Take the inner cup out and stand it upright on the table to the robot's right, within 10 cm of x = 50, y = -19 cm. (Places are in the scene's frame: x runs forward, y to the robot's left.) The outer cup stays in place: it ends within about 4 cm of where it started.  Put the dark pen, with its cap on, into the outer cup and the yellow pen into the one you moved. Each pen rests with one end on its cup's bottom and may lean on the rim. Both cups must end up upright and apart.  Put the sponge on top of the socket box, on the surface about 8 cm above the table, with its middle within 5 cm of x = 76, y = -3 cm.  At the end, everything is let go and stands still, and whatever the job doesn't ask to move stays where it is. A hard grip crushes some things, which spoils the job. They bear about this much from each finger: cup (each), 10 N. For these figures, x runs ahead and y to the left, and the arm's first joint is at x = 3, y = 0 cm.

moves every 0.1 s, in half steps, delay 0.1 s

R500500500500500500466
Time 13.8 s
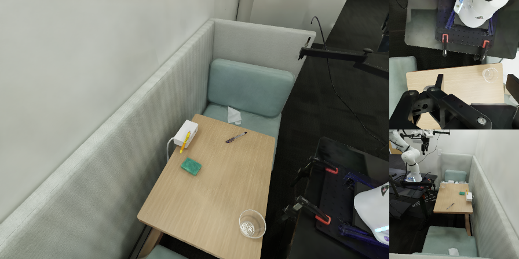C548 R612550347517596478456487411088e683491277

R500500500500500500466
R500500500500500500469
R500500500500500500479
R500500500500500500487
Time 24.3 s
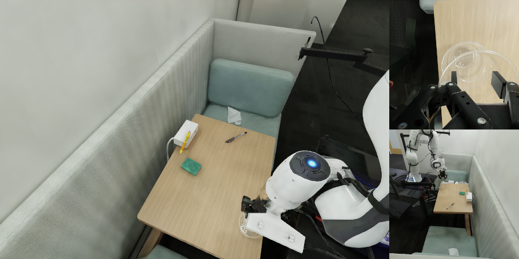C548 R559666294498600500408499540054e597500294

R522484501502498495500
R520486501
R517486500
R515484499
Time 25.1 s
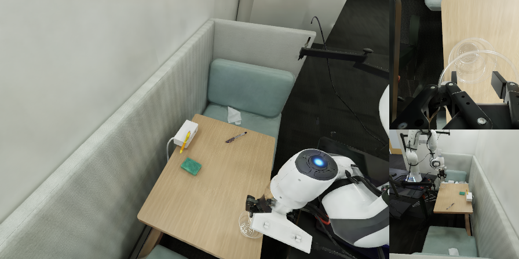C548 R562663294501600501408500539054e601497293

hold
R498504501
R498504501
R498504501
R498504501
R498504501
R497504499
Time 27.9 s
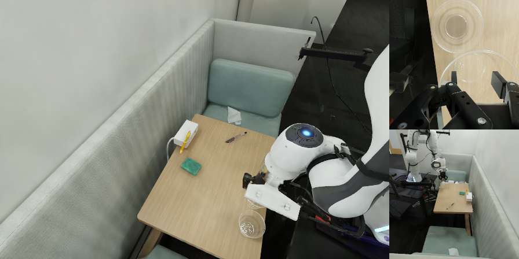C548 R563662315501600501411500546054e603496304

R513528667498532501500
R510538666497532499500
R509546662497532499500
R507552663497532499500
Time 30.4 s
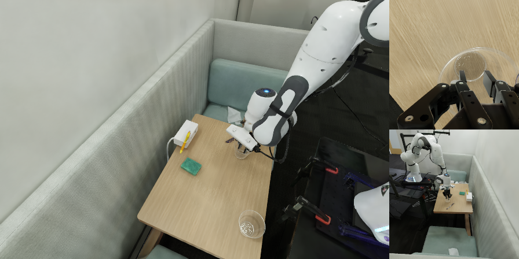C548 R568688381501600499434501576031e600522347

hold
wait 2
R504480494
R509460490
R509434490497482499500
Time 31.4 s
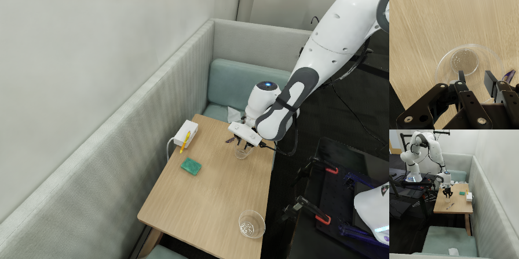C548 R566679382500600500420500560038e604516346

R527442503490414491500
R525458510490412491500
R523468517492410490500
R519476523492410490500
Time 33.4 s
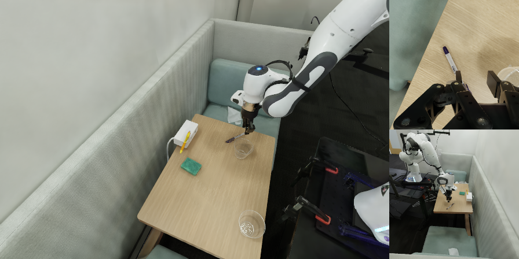C548 R573676404513599506514504401042e622520360

R509530550495428491500
R509532548495452493500
R507530542496474495500
R503522527498488494500
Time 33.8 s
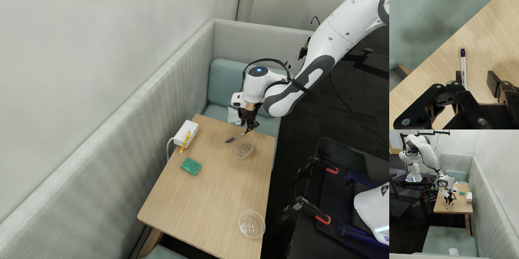C548 R574680411513599509546502411042e624524363

R499512515498494494500
R498506505500496494500
hold
hold
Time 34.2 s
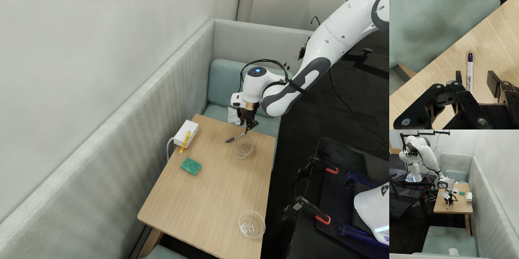C548 R574682414512599509549502413042e624527365

hold
hold
hold
hold
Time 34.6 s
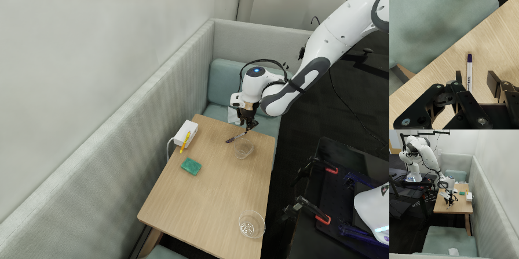C548 R575682414514599509549501413042e624527365

hold
hold
hold
hold
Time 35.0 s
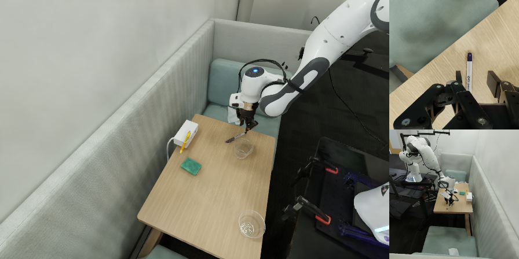C548 R574682414515599509550500413042e623528365

hold
R504514501
R508528499500498500500
R506550498
R502566499500494500500
R496566499
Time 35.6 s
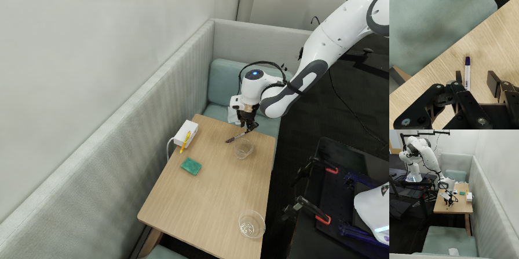C548 R576685413517598508551499414042e622530365

R490558501
R487544505502500506500
R487532507502502506500
R487518507503502508500
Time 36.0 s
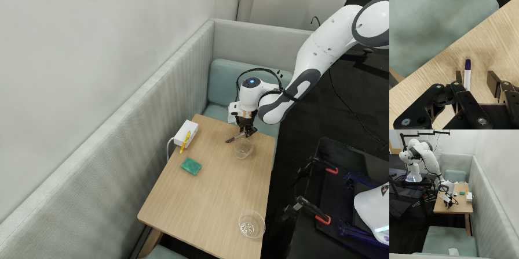C548 R577694413518598508553497415042e620536367

R489510506503502508500
R491504503502502506500
R492502503502502506500
R492500501502502506500
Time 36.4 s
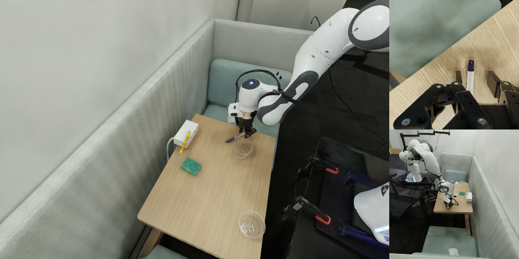C548 R577695413517598508553498415042e620538368

R492500501502502506500
R494502500
hold
hold
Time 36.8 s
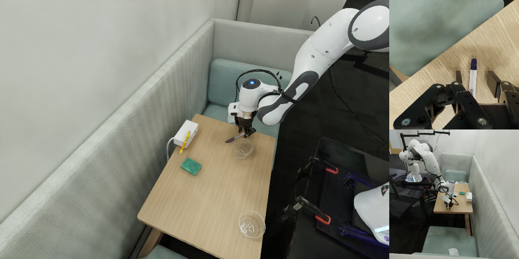C548 R576695414515598509553499415042e620538368

hold
hold
hold
hold
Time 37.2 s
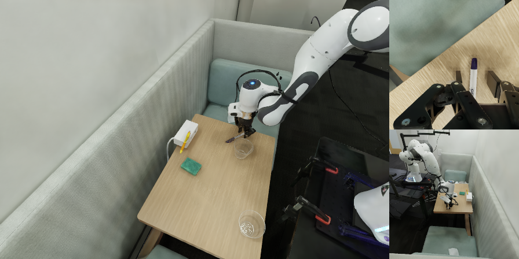C548 R575696414515599509552500415042e620538368

hold
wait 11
R500496500500500500460
R500496500500500500460
R502496499500500500461
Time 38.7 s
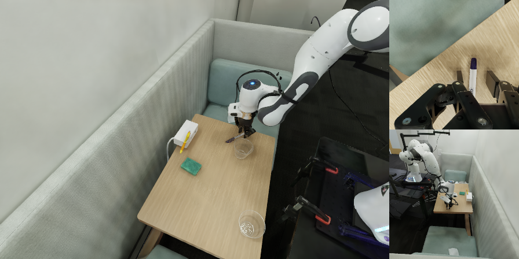C548 R575696414515599509552500415034e620538368

R502496499500500500470
R501498497500500500479
R502498499500500500488
R500498500500500500491
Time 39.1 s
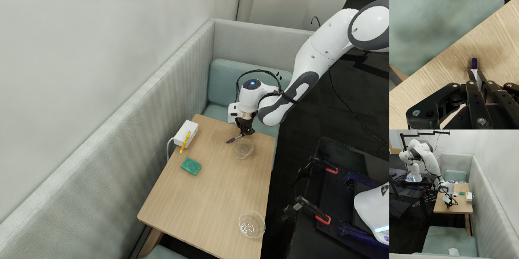C548 R575695413515599509552500415009e620538368

R501498502500500500491
R500498500500500500491
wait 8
R505482496
R508464493
R509422488499504498491
R510388486499508496491
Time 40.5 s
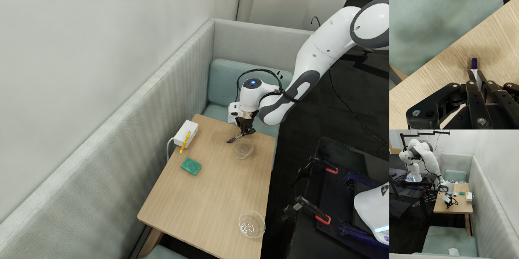C548 R576693413515598509553500415009e620535367

R506362462495520491491
R508350438488528485491
R503360401484542478491
R500372375482554473491
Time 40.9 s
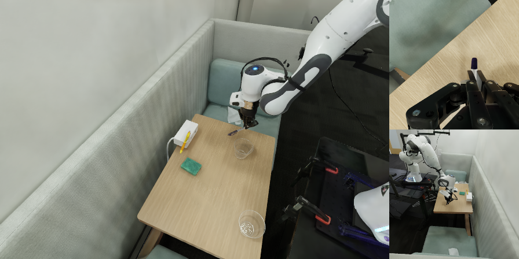C548 R575676410519598507544498410009e622522361

R496396351478566468491
R492414339476572464491
R485434333476574464491
R480448331476574464491
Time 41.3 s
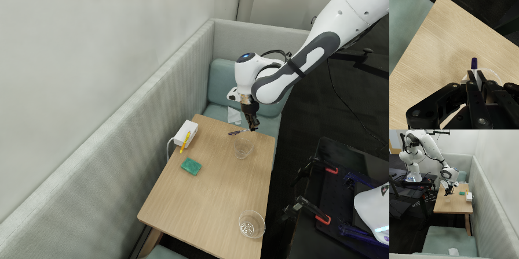C548 R574660389533594488510484402009e620511352

R478458330476576464491
R476462330476576464491
R472462332476576464491
R470462332476576464491
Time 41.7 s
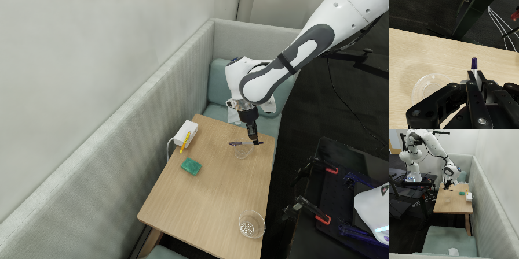C548 R572655364540584464468476408009e616510348

R469460330475578464491
R467460331475578464491
R467458331475576464491
R467456331475576464491
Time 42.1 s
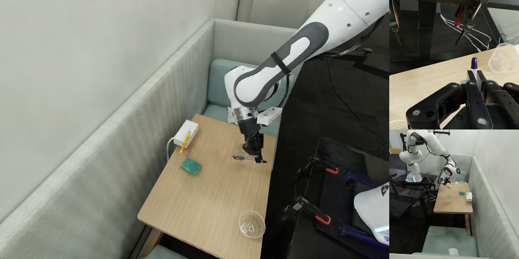C548 R569651339535572440430477432009e614509347

R467452331475576464491
R466452334477576466491
R464458334480574469491
R464464334483572470491
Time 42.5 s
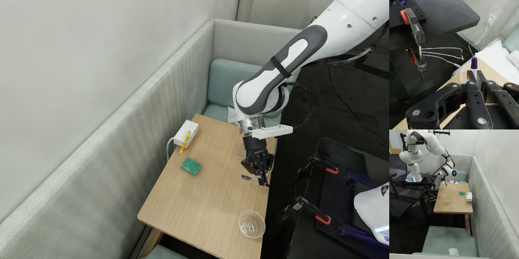C548 R565647313520557420406487468009e614508345

R469472341487558475491
R472480351489546481491
R473500382493532487491
R473516408495522493491
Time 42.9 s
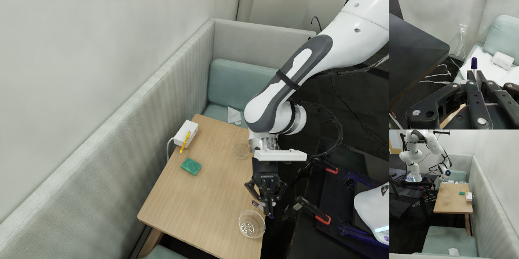C548 R562645289503550413400500497009e614505342

R472524446497512499491
R470528468494508502491
R466518482493506505491
R464508489493506505491
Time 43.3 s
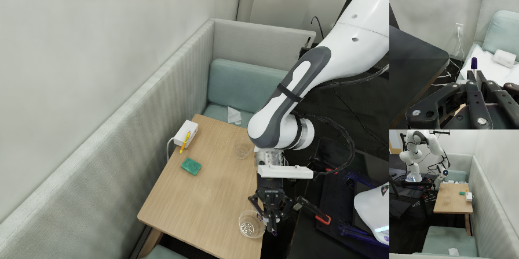C548 R564649281501551414400504502009e611506341

R461500493494506506491
R460494495494504506491
R461492497492504507491
R460492495492504507491
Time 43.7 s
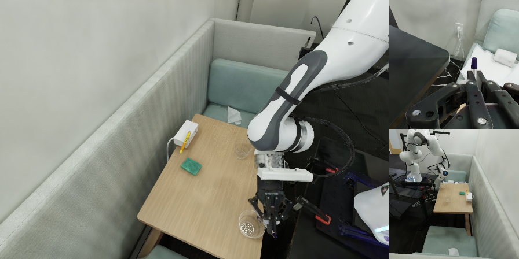C548 R563651280500551414400504503009e611508343

R466492493492502507491
R476492492493500505491
R488492489495500504491
R495494493
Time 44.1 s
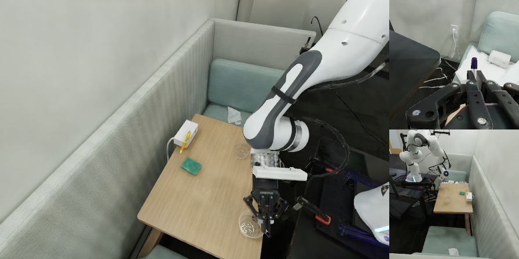C548 R559651280497549413400503504009e610510344

R501494497
R504496501
R503498501
R503498503
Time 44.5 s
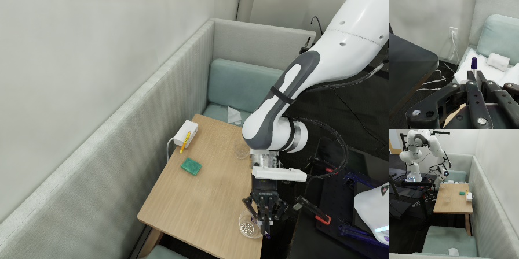C548 R558650280497548412400502504009e610510344

R503498503
R503498503
R503498503
R503498503
R503498503
R503498503
R503498503
R503498503
R503498501
R504498501
R504498499
R504500499
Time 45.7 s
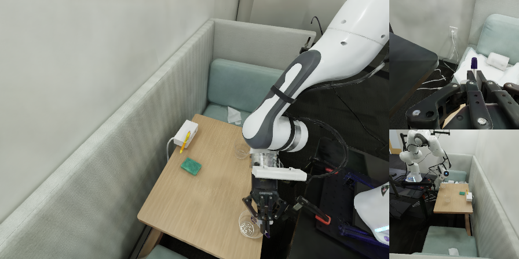C548 R558650280497549413400501504009e610510344

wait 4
R500518500
R503536501
R503574501
R503610501
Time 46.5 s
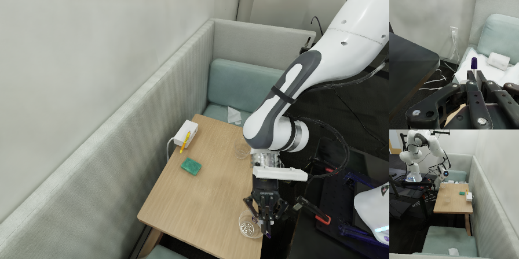C548 R559651280497548413400502505009e610511345

R497622499
R494620496
R494602494
R492586496
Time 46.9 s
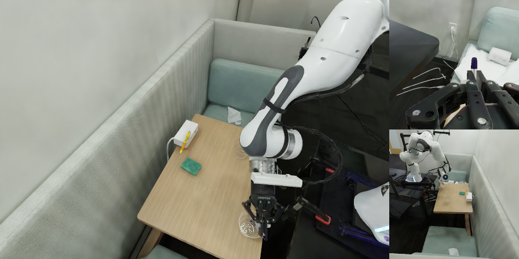C548 R560662280495548412400502506009e606520350

R493564498503494501491
R496550499503494501491
R498540501504494501491
R501536502504494501491
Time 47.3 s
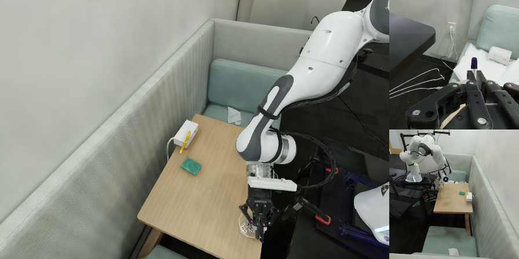C548 R559667280495546411400502507009e604526353

R503534501504494501533
R503534501504494501533
R502530499504494499532
R501522497502496499524
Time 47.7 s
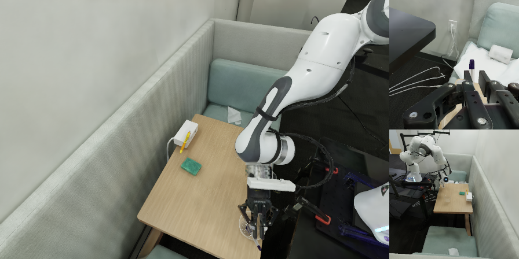C548 R559669280496547412400501505022e603527353

R499514498502498499515
R500504500502500499507
R501498502
R501496502
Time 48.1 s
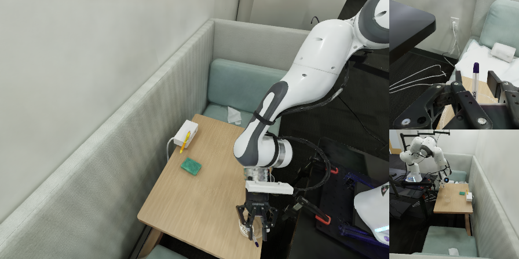C548 R559672280498548412400501503042e601530353

R501494502
R501494502
R501494502
R501494502
R501494502
R501494502
R501494502
R502494499
R504496499
R503496497
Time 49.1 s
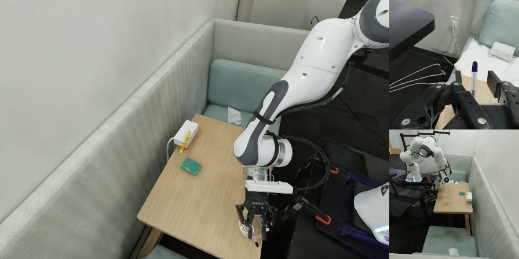C548 R559671280497549413400501503042e601529353

R503496497
R501496497
hold
hold
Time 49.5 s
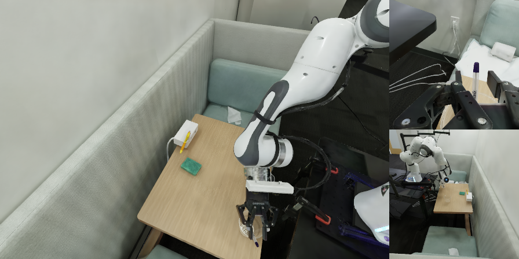C548 R560671280498549413400501503042e601529353

hold
hold
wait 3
R507480502
R513462502
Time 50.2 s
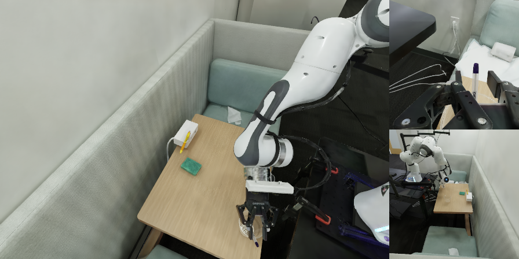C548 R559671280498549413400501503042e602528353

R507436514
R497418527
R470418566502502499500
R448428599
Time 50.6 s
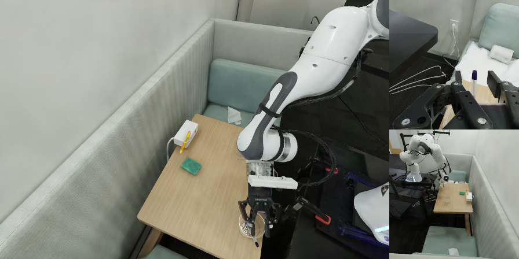C548 R559664282497548413400501504042e605523352

R432448630510504499500
R418468650514506497500
R412488659518510496500
R408500658520512495500
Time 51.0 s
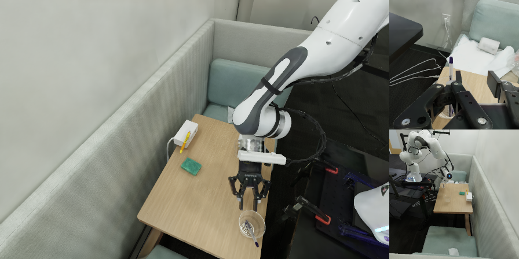C548 R549656301494554416400501509042e609515348

R407510656521512493500
R406516654523510492500
R404520653523510492500
R399524653523510492500
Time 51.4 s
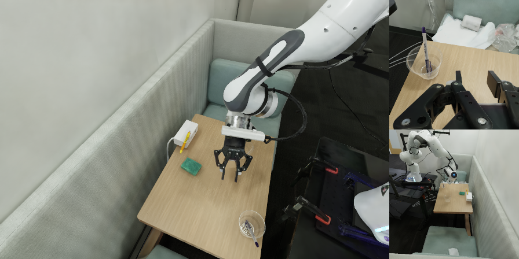C548 R536654326488565425402502518042e609515348

R399530653521510493500
R400536654521510493500
R401542656521512493500
R401546656521512493500
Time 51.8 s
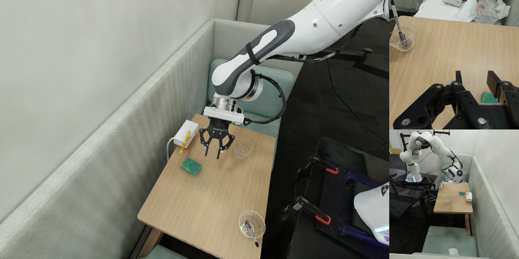C548 R522653349484575436403501526042e606519349

R402546654518510491500
R403548651514506493500
R412548635510502492500
R422550621506500494500
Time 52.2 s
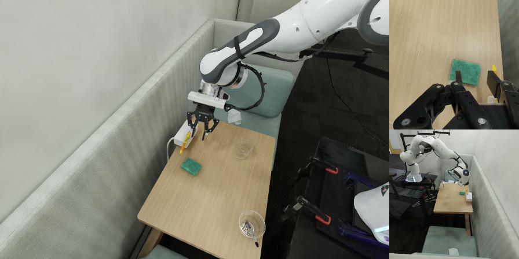C548 R509654372481582446406500533042e600529351

R440552589
R455552565
R473548537501496496500
R484544521501494496500
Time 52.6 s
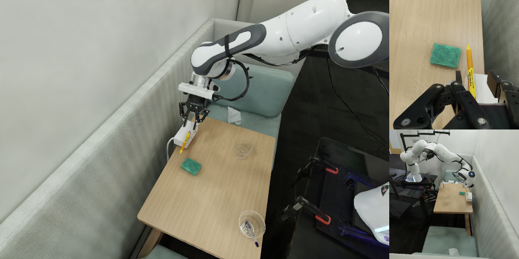C548 R500655386480583447406500535042e596541354

R493538509501494496500
R499534503501494496500
R503534501501494496500
R504532499500494494500
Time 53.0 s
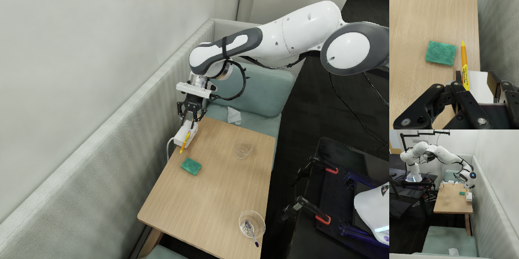C548 R499657387480582447406500534042e595546355

R501528502501496496500
R497518503
R496506506
R498498505
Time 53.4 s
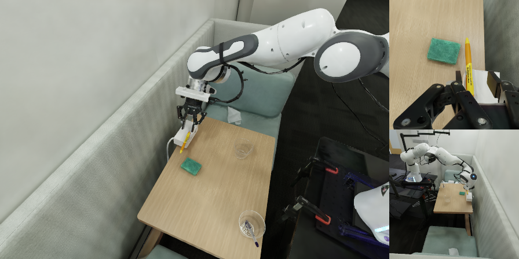C548 R499661387483583447405502532042e593550354

R499494504
R503494501
R504496499
R503498497
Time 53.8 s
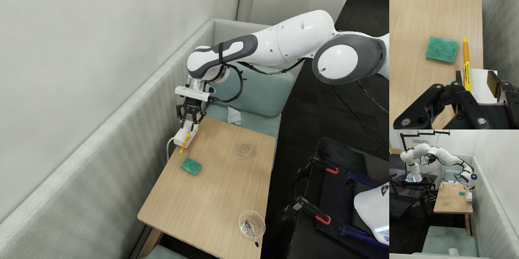C548 R499661388483583447405502532042e593551354

R503498497
R503498497
R503498497
R503498497
R503498497
R503498497
R503498497
R504498499
R502498499
R502496499
R503496501
R502510506
R503524509501498502500
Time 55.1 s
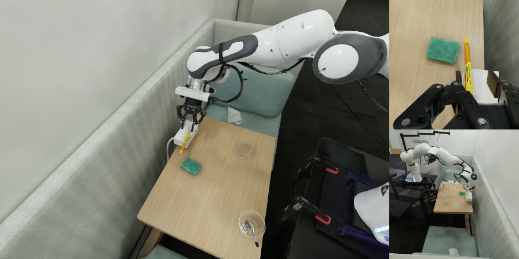C548 R499661387483583447405502532042e593551354

R501548510501494502500
R499570509501492502500
R494574508501492504500
R491570510501492504500
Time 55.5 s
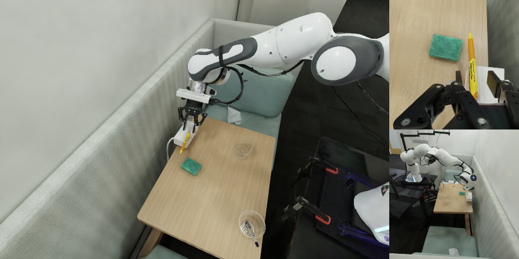C548 R501665387485583446405503532042e593553355

R486556509502494506500
R482544509502494506500
R482530509502494506500
R482522509504494505500
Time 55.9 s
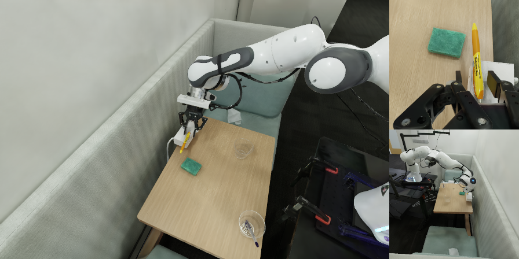C548 R501671388485583446405504532042e593559355

R486516507502494506500
R487514505501494504500
R487514505501494504500
R487516505501494504500
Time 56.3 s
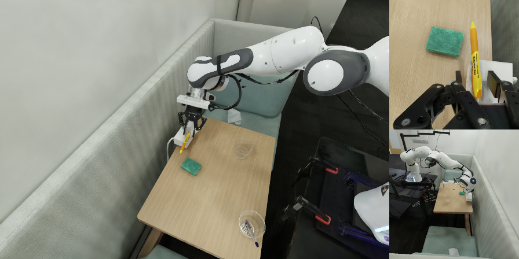C548 R501672388485583446405503531042e592561355

R486514509504496505500
R488506513504498505500
R489496517
R493492515
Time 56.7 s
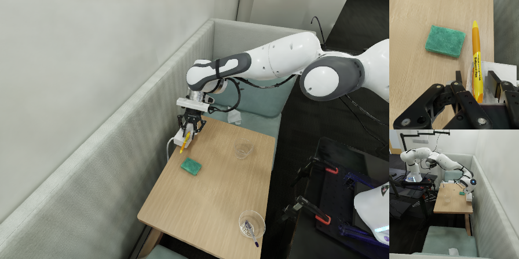C548 R500675387485583445404502529042e592564354

R495492510
R498494505
hold
hold
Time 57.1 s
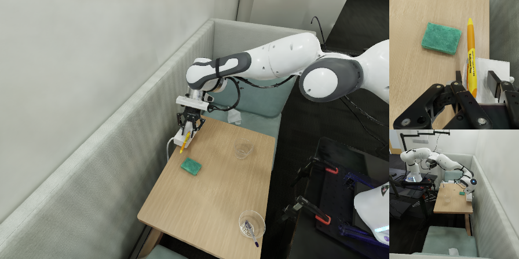C548 R499674389484583447404501529042e592565354

R503500497
R503500497
R503498497
R503498497
R503498497
R503498497
R503498497
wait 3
R500496500
